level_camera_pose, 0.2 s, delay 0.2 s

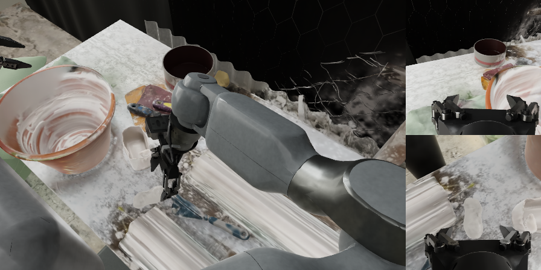R -116 705 339, -34 93 -13, -36 0 93, 89. L -451 515 608, 71 60 37, 49 -3 -87, 89. Camera 755, 0 82 57, 100 0 0
R471676335466593487464500593089 L387629402571560537549497413089

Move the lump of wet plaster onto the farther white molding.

R470678334466593487464500593049
